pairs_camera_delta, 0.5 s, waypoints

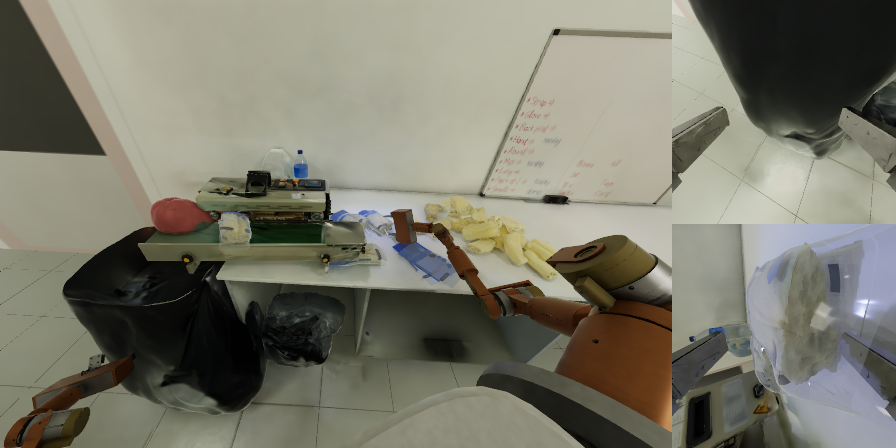R 266 5 1119, -51 -5 86, 23 95 20, 84. L -699 439 686, -33 13 94, 91 -20 35, 84. Base. Head -23 34. Camera 691, 3 -82 -57

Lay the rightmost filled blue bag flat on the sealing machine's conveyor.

R: position x=-6 y=-6 z=+6 rotation rx=+0.8 ry=-0.3 rz=+0.5 | L: position x=+0 y=+0 z=+0 rotation rx=+0.1 ry=+0.0 rz=+0.0 | base forward=+0 left=+0 turn_left=+0.0 | head pan=+0.2 tilt=-0.1
